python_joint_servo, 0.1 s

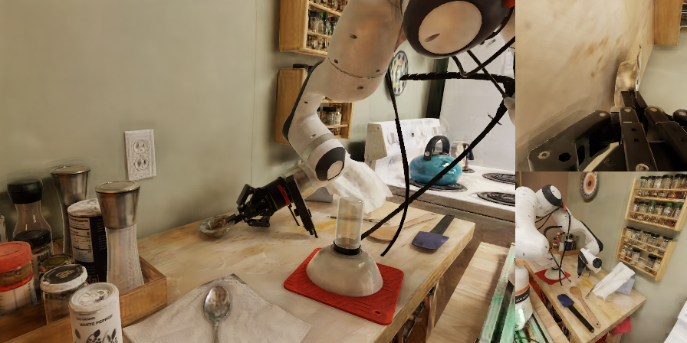R joints -120 -52 129 -124 134 103 -50, 601 251 30, 43 79 -44, 23 38 90, 6. Camera 51 752 336, 66 -71 -23, -73 -69 3
arm.servo_j([-2.093, -0.902, 2.253, -2.163, 2.338, 1.789, -0.875])
arm.gripper.move(0.006)

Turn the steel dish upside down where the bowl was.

arm.servo_j([-2.090, -0.879, 2.246, -2.191, 2.342, 1.748, -0.910])
arm.gripper.move(0.000)
